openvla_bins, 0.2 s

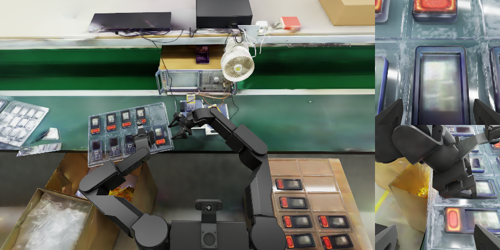R -78 35 1141, -84 45 30, -24 -80 55, 70. L -237 68 1259, -13 -10 99, 97 -20 11, 64. Camera 1860, -3 -56 -83

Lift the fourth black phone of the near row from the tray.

128 128 128 128 128 128 179 128 128 128 128 128 128 162
